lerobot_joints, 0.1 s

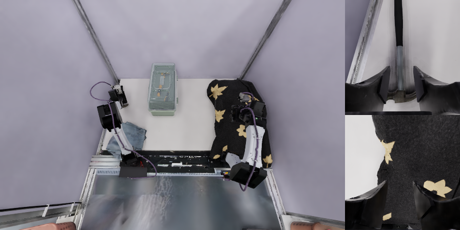R joints -21 57 58 -50 -17 -18, 253 -355 211, 70 6 -71, 8 -100 0, 49. L joints 21 120 71 15 6 5, 510 485 38, 80 19 -56, 23 -97 0, 43. Camera -177 29 982, 49 2 -87, 1 -100 -2
{"right_j1.pos": -20.8, "right_j2.pos": 56.6, "right_j3.pos": 57.9, "right_j4.pos": -49.8, "right_j5.pos": -17.4, "right_j6.pos": -18.2, "right_grip.pos": 57, "left_j1.pos": 21.4, "left_j2.pos": 120.4, "left_j3.pos": 71.1, "left_j4.pos": 15.0, "left_j5.pos": 6.2, "left_j6.pos": 4.8, "left_grip.pos": 50}

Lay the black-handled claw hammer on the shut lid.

{"right_j1.pos": -20.8, "right_j2.pos": 56.6, "right_j3.pos": 57.9, "right_j4.pos": -49.8, "right_j5.pos": -17.3, "right_j6.pos": -18.2, "right_grip.pos": 58, "left_j1.pos": 21.5, "left_j2.pos": 123.5, "left_j3.pos": 68.6, "left_j4.pos": 21.8, "left_j5.pos": 5.5, "left_j6.pos": 4.5, "left_grip.pos": 51}
